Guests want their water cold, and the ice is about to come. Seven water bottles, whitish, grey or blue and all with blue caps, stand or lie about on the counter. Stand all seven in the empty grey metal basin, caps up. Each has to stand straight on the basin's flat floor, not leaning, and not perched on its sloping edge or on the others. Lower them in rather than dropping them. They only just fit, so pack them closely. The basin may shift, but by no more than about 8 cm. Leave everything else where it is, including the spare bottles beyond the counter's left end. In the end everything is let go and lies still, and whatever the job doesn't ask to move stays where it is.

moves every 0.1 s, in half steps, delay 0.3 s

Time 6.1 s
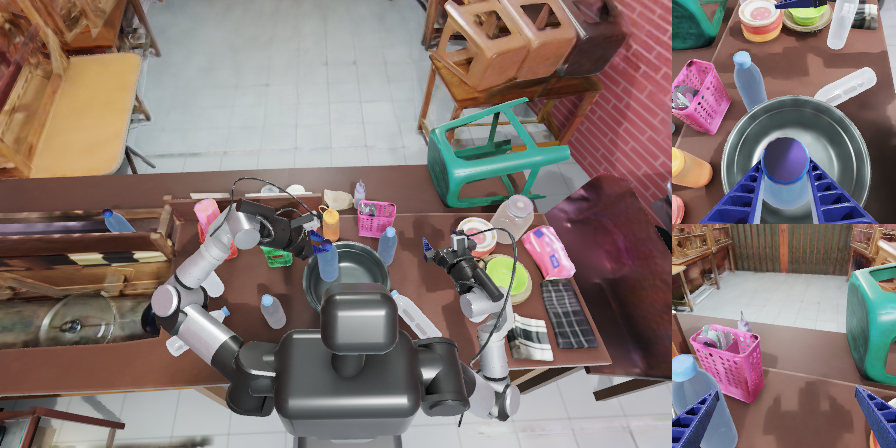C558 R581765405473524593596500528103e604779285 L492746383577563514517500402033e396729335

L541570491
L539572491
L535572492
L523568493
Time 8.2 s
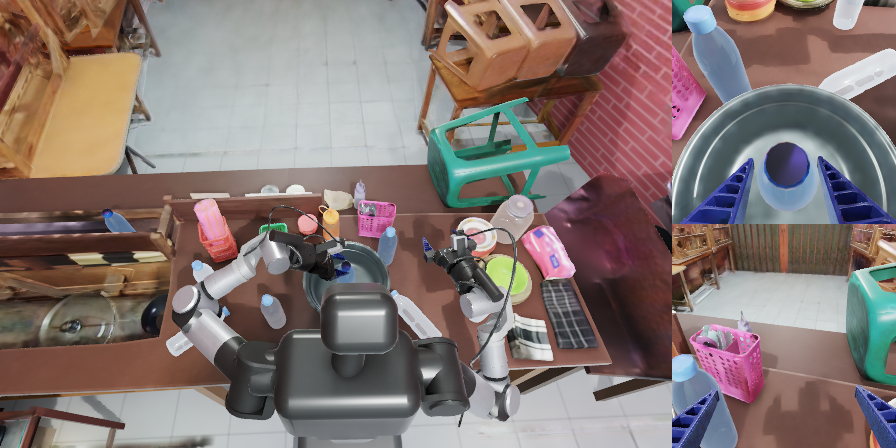C558 R581765405473524593596500528103e604779285 L506779382577562514518500402052e400746337

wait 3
L490486499
L481472496
L456456487502500498500
L431448476
L405462465502502498511
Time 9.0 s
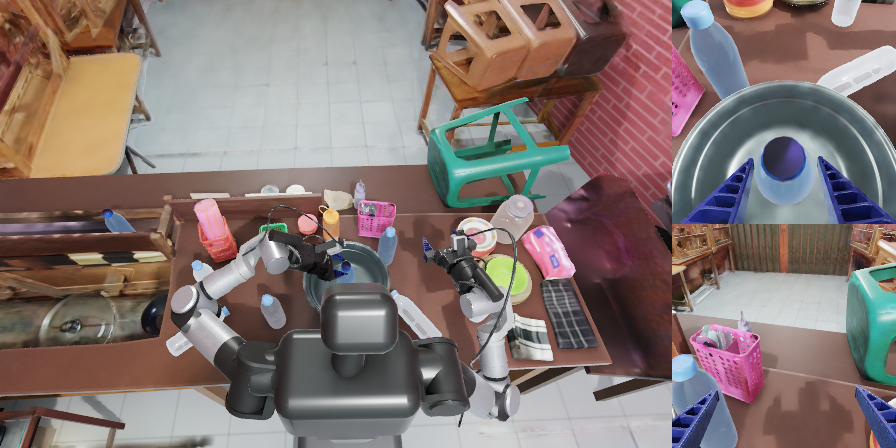C558 R581765405473524593596500528103e604779285 L505779381576563513518499402052e400746336

L392476457502504498511
L384486458500502502506
L382486458499502506500e458466404
L382490458497502508500e471476411
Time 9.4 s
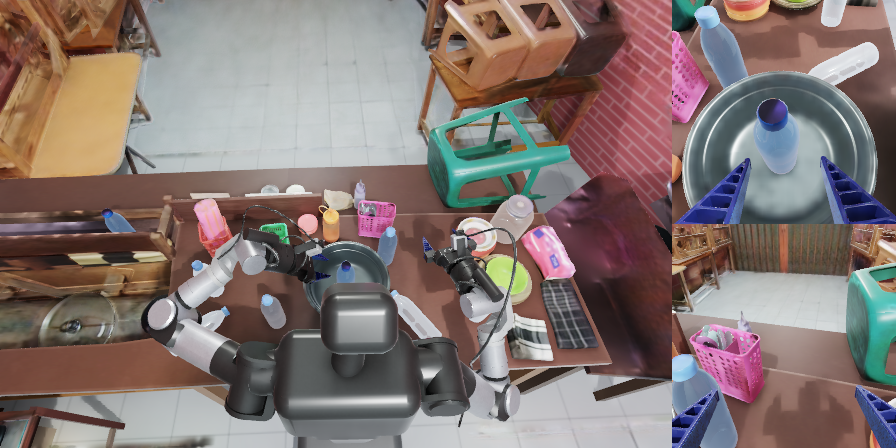C558 R581765405473524593596500528103e604779285 L488770375578562512515500401059e389738324

L380490462499500510500
L380496458499496512500
L382500456498494512500e496540432
L390502455499492510500e501558441
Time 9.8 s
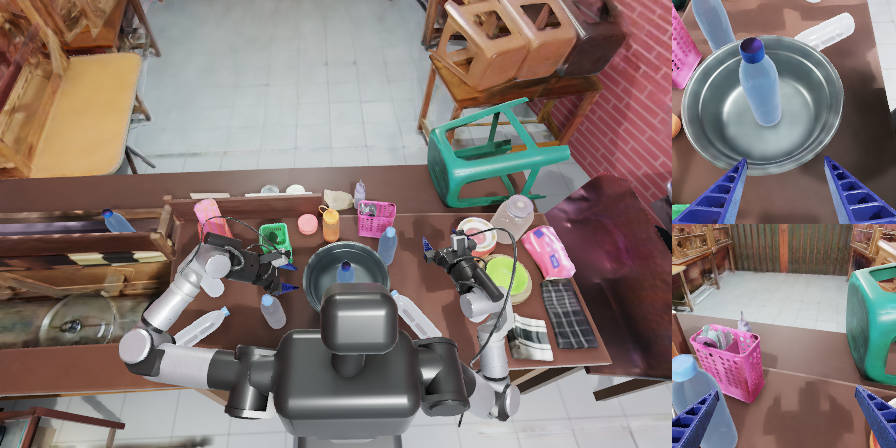C558 R581765405473524593596500528103e604779285 L464767365575566509512500401062e380732304

L398500458501490508500
L426502469501492506500
L451502480500492504500
L477500491
